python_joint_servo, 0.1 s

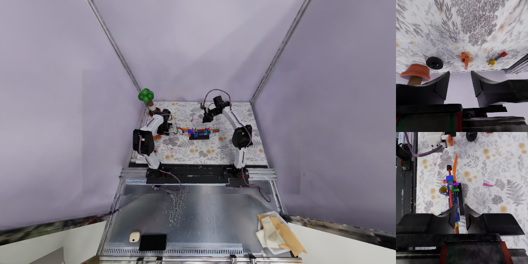R joints 19 117 109 -59 -52 -52, 387 -45 190, -2 83 -56, 99 -5 -11, 24. L joints -9 102 79 -66 -10 87, 334 319 97, 5 17 -98, -99 11 -3, 57. Camera -175 -4 972, 50 0 -87, 1 -100 0
right.servo_j([0.338, 2.039, 1.906, -1.024, -0.906, -0.911])
right.gripper.move(0.024)
left.servo_j([-0.164, 1.783, 1.376, -1.149, -0.173, 1.519])
left.gripper.move(0.057)

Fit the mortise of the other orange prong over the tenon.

right.gripper.move(0.022)
left.servo_j([-0.144, 1.760, 1.266, -1.054, -0.315, 1.543])
left.gripper.move(0.058)
